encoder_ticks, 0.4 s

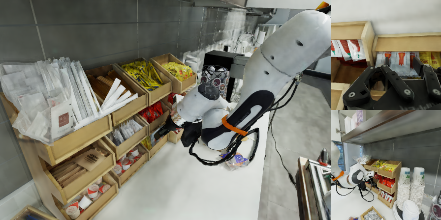R joints 43 37 -37 -122 -9 186 35, 696 70 78, 56 -17 -81, 18 98 -9, 54. Camera 371 656 557, 41 -78 -47, -87 -49 5
2532,2472,1632,664,1945,4161,2451,54

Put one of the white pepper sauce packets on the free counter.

2532,2472,1632,664,1945,4161,2451,10
